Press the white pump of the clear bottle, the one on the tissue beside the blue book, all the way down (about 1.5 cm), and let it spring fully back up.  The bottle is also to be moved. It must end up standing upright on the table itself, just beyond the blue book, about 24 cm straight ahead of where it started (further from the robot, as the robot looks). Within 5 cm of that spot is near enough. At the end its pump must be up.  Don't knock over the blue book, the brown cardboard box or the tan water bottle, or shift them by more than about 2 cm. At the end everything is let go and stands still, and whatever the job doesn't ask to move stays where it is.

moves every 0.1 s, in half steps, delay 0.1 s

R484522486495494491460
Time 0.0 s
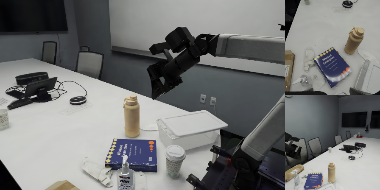C522 R517563406441566547562499579073

R469544471490488481460
R464554468487488477460
R463574462482486470461
R471580461482488466482
R476570465484490470500
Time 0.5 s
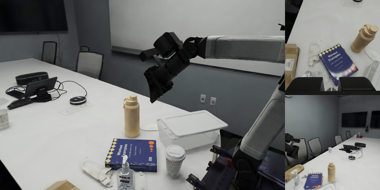C522 R509570401444574537554498584000

R475570461484490468500
R475572459484490466500
R478566462486490467500
R475572461484488466500
R477576458484488466500
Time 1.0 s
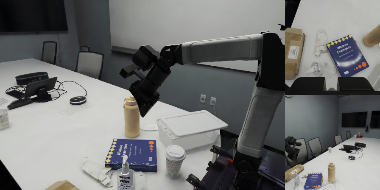C522 R501581393454585525545498590000

R480568462484490468500
R479572458484488466500
R481568458484488468500
R479564458484488470500
R494550466487492475500
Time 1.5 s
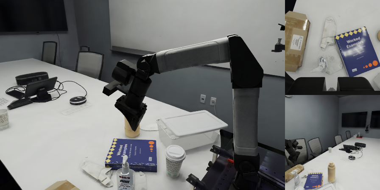C522 R493592387467593515536498593000

R499544470487494477500
R501538474490494479500
R497538474490494479500
R499540474490494479500
R505538475490494481500
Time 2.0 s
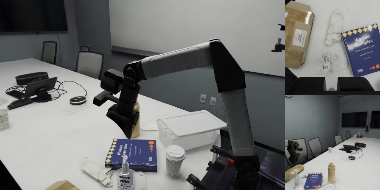C522 R490596384473596510533499594000

R506534479492494483500
R506530479492496483500
R504530479492494485500
R504530479492494485500
R508528483492496485500
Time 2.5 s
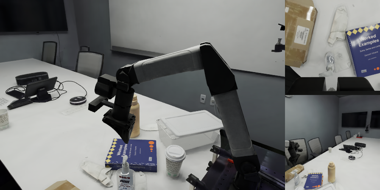C522 R488599382477597507530500595000

R511524487494498487500
R511520489495498489500
R513520488495498489500
R513518488497498488500
R511520489497498490500
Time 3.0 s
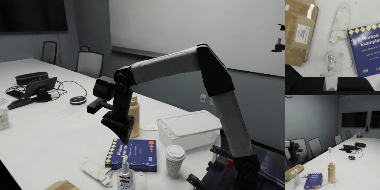C522 R488600382479598506530501595000

R511518491497498490500
R509512495497498494500
R508506497
R504502500
hold
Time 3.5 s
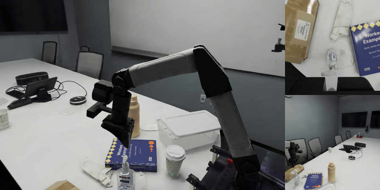C522 R489602380483598504529501596000

hold
R494522505499500494500
R489540507497502492500
R485550510497502488500
R485538512499502492500
R483524510
R483512510500502502500
R481512510500502502500
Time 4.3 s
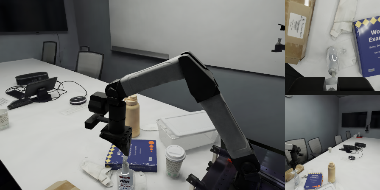C522 R489611380491600501529501596000

R481516510
R485512510500500500500
R487510510
R485510510
R487512508
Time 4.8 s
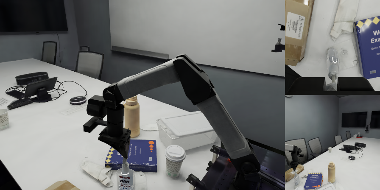C522 R488614381493600501529501596000

R487514508
R487514510
R489512509
R489512507
R489512507
R489512507
R489512507
R491512507
R491512507
R493512507
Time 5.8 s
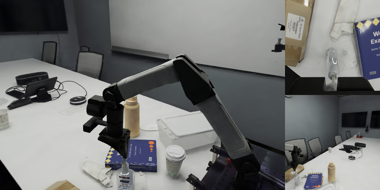C522 R487614381492600501529501596000

R493510505
R493512505
R493510505
R493510505
R493510505
R493510505
R493510505
R493510505
R493522505
R493530505
R493538505
R494538505
R498540502
R498538502
R498538502
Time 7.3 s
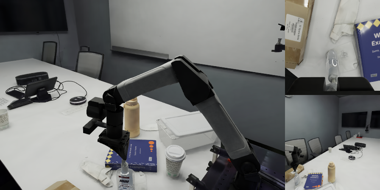C522 R487616381491600501529501596000

R498540502
R498540502
R498536502
R496532502
R496532504
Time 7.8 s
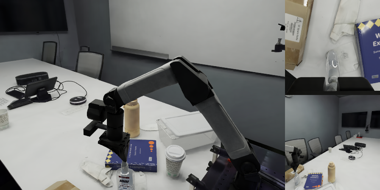C522 R487618381491600501529501596000

R496532504
R496532502
R496532502
R496532502
R496532504
R496532502
R496532502
R496532502
R496532504
R496532502
R496484502500502500540
R496436504500502500540
R504418502506498515540
R516414500509496529540
R540448495513494539528
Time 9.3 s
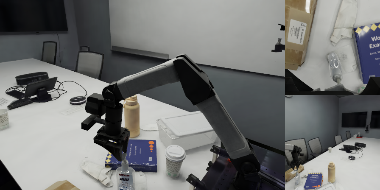C522 R486613381485599503528501596055

R542462495513494547518
R524478501515492559500
R507492505518492566500
R493506509518492570500
R483514510516492571500
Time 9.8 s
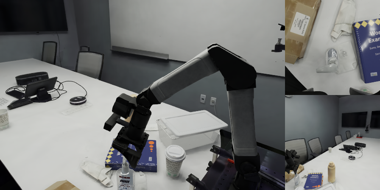C522 R499617379465594507524502597073

R469512512516492569500
R457502515516492567500
R449488514515492561500
R447468516514494549500
R449466516511496543500
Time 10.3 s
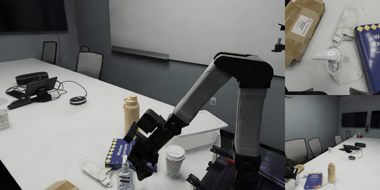C522 R502629378440580509519503598073

R459474513508496535500
R479490506505498528500
R490502503504498520500
R490500501504498520500
R488496503504498520500
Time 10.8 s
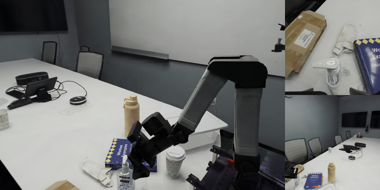C522 R497631380427567511517502599073

R487494506504498520500
R489490505504498516500
R488486503503498512500
R490482503501500508500
R494484503
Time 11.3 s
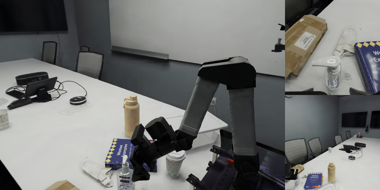C522 R495632380422561511515502599073

R500488500
R502490500
R502492500
R502492500
R502492500
R502494500
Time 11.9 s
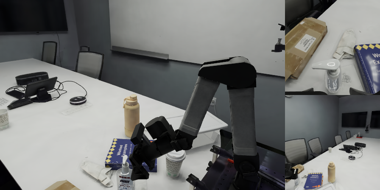C522 R495631380421560511515502599073

hold
R504502500
R504502498
hold
hold
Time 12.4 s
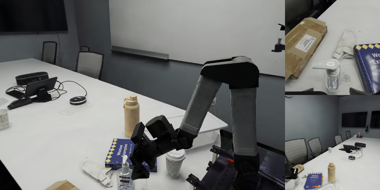C522 R495631380421561511516502599073

hold
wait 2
R486514504503498510500
R477526507504498518500
R471534509505498524500
R471530511505500524500
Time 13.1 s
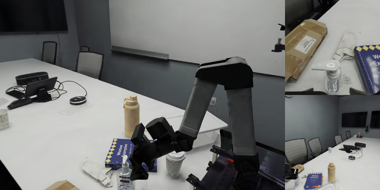C522 R494633380419558511515502599073

R467510514505500526500
R459494515507500525500
R463492512507500523500
R467498510504500518500
R469502508504500516500
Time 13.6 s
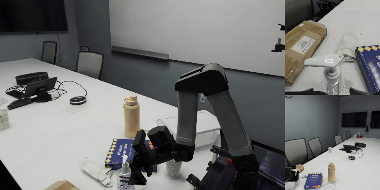C522 R491639381415551512515502599073

R469504508504498514500
R471502507503498512500
R477498507503498510500
R480496504503500508500
R484498504503500508500
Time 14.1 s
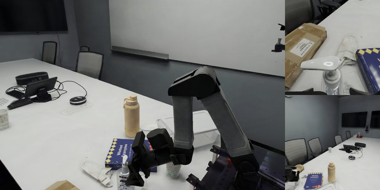C522 R489640382413548512515502599073

R486500504
R488502503
R490502503
R492498501
R494496501
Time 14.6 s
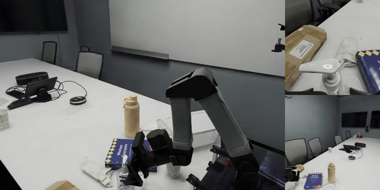C522 R488640382412546512515502599073

hold
hold
hold
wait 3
R502502500500500498460
R502502500500500498460
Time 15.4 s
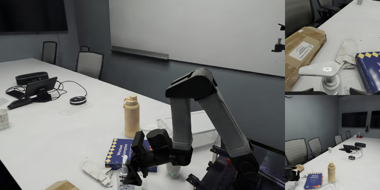C522 R487639383411545513515502599060

R502502500500500498461
R502502500500500498483
R502502500500500498487
R502502500500500498487
R502502500500500498487
R502462500
R502422500
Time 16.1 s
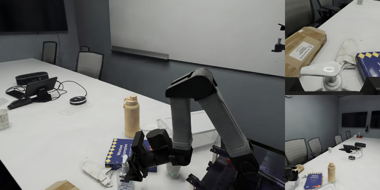C522 R487639382412545512515502599036

R495388507
R485372514
R493424509
R502476504497500492490
R514514500497500488490
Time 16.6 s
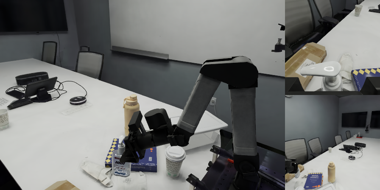C522 R483618384410541513515501599036

R518520498497500490490
R508506503
R503498506
R500496504
R500496502
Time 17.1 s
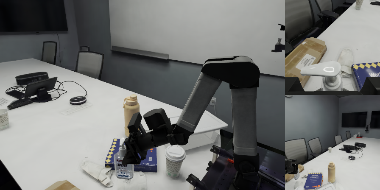C522 R485621384412546513515502599035

R498496498
R498496498
R498494500
R496494500
R496494500
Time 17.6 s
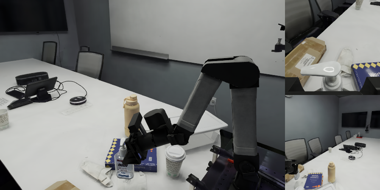C522 R485621384412546512515502599035

R496494500
hold
hold
hold
R478496523
R459492543500504500490
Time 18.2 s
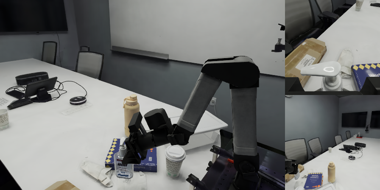C522 R485620384412545512515502599035

R439490563
R449496550
R455506543497502494490
R458520541495502491490
R448526552495504489490
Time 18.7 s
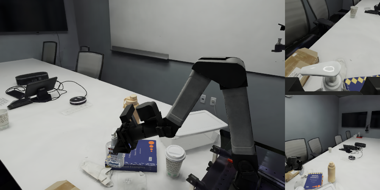C522 R474616395410541516518501598035

R461522543495504491490
R461518545497504490490
R457520545495502491490
R444520557495502491490
R459520543495502493490
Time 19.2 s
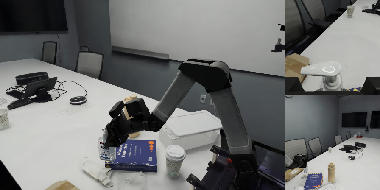C522 R462617406411542518520501598035

R463522543495502491490
R458526541495502491490
R444526553495502491490
R460524541495502491490
R465536542495504491490
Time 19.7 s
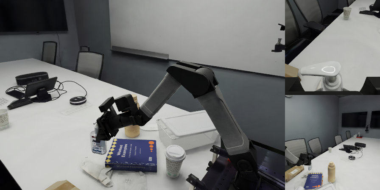C522 R451617417411541520522501597035

R465550542495504489490
R451562550495504491490
R470556538495504489490
R485566524495502489490
R492568515495502491490
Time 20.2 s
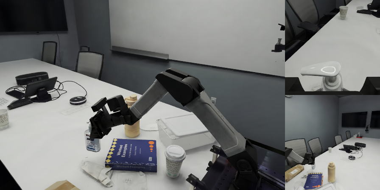C522 R444624425412543521524501597035

R488570516497500494490
R489570513497500494490
R489554513
R487534514
R487520512
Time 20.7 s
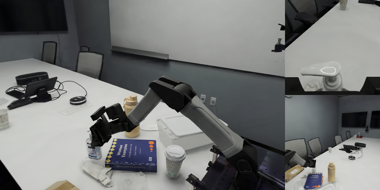C522 R443636426414547520524503597035

R487514510
R489518507
R491522507
R493524507
R493524505
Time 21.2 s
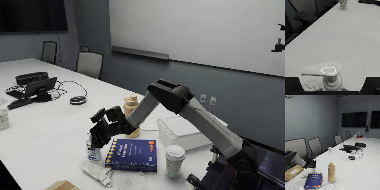C522 R443639426414546521524502597035

R491516507
R493510507
R494510505
R494510505
R494510505
R494510505
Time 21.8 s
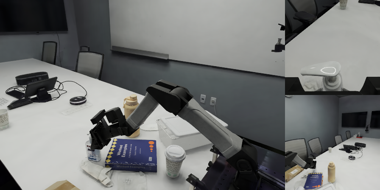C522 R442640427413545521524502597035

R498510502
R500510502
R502510500
R504510500
R506510497
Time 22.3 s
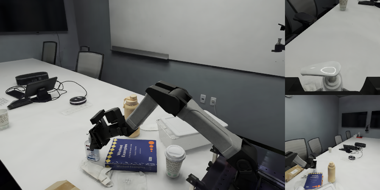C522 R441640427413544521524502597035

R506510497
R506510497
R506510497
R506508497
R506510497
R506508497498502498539
R506508497498502498539
R504508498498500498532
R504506498498500498510
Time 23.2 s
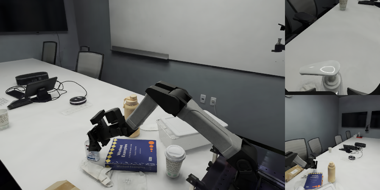C522 R441640427413545521524502597075

R504504498
hold
hold
R537474490
R570448482
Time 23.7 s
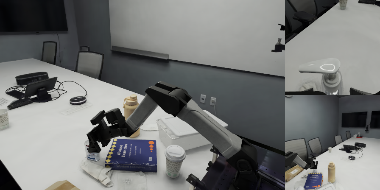C522 R443642427414546521524502597074

R590402478
R568336492508500513500
R517330510515498522500
R485364514517496522500
R479426506512496515500
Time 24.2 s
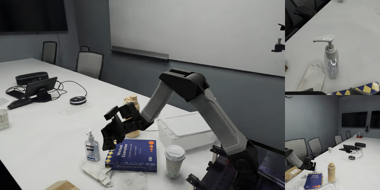C522 R460631423416550521527505596074

R490472497505496506500
R491480495
R491480495502496504500
R491480495
R494480497
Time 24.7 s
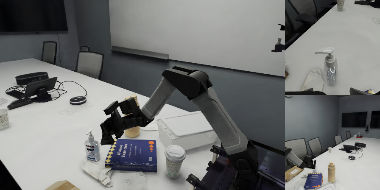C522 R458627424414547521526503597074

R494482499
R494482501
R496482500
R496484502
R496488502
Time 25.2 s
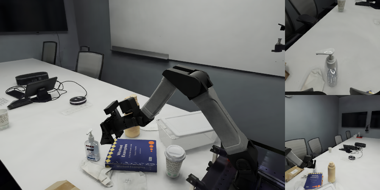C522 R458625424414546521525503597074

hold
hold
hold
hold
hold
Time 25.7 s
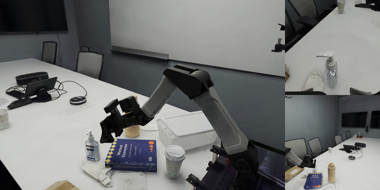C522 R458625424413545521525503597074

hold
hold
hold
hold
hold
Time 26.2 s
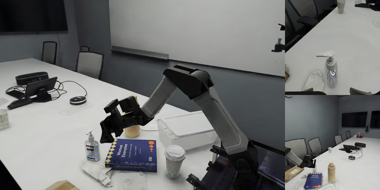C522 R458625424413545521525503597074

hold
hold
hold
hold
hold
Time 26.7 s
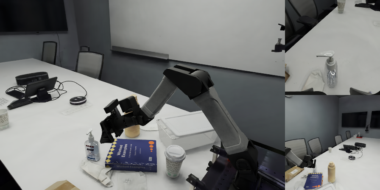C522 R458625424413545521525503597074

done
